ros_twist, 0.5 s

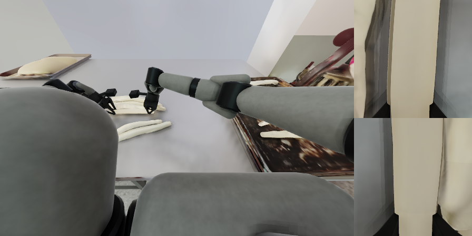R 516 217 16, 1 32 -95, 100 -2 0, 20. L 512 420 16, 5 -47 -88, -99 -12 2, 23. Base. Camera 66 61 422, 70 0 -72, 0 -100 0

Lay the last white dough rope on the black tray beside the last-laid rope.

right_twist: {linear: {x: -0.006, y: -0.009, z: 0.109}, angular: {x: 0.00, y: 0.00, z: 0.00}}
right_gripper: {position: 0.020}
left_twist: {linear: {x: -0.007, y: -0.009, z: 0.109}, angular: {x: 0.02, y: 0.00, z: 0.02}}
left_gripper: {position: 0.022}
cmd_vel: {linear: {x: 0.000, y: 0.000}, angular: {z: 0.000}}
